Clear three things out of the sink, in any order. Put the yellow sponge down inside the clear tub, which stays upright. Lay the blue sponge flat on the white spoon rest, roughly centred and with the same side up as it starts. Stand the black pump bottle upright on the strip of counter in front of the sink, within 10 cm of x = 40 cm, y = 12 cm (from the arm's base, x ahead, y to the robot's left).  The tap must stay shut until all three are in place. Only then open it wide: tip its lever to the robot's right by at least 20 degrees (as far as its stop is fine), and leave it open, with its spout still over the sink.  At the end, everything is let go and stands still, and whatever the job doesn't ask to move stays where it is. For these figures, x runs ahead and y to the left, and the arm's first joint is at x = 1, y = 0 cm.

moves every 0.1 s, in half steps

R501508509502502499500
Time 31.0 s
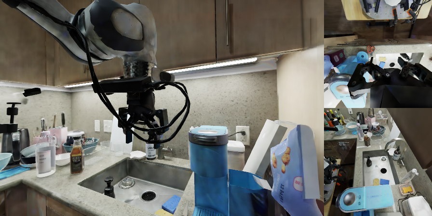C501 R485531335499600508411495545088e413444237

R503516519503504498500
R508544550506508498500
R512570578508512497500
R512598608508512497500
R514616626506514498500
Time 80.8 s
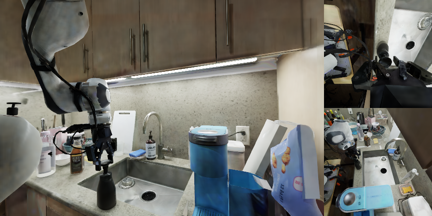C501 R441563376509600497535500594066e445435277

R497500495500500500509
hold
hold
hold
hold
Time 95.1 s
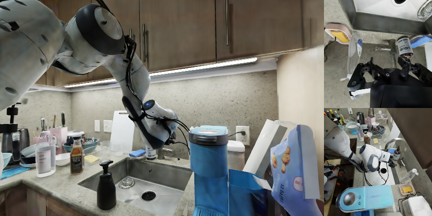C501 R505557452524565572405499532089e451461331

hold
hold
hold
hold
hold
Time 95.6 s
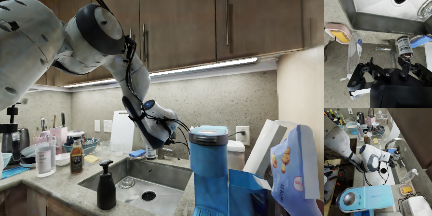C501 R505557453524565572405499532089e451461331

hold
hold
hold
hold
hold
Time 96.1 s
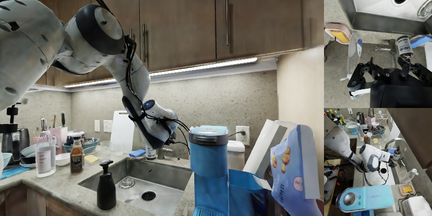C501 R505557453524565572405499532089e451461331

done
